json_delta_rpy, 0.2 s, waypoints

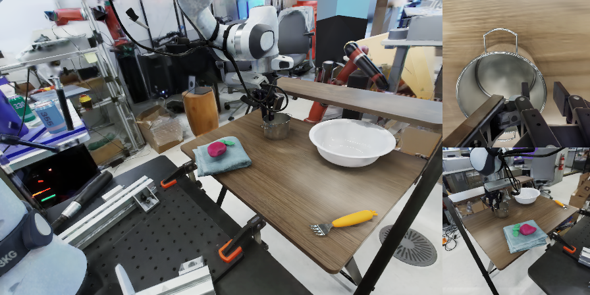R 706 200 62, 0 -1 -100, 3 100 -1, 32. Camera 180 -333 420, 42 73 -53, 81 -57 -15

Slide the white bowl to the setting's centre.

{"arm": {"position": {"x": -1.0, "y": -0.1, "z": 10.2}, "rotation": {"roll": 0.1, "pitch": 0.0, "yaw": -0.1}}}
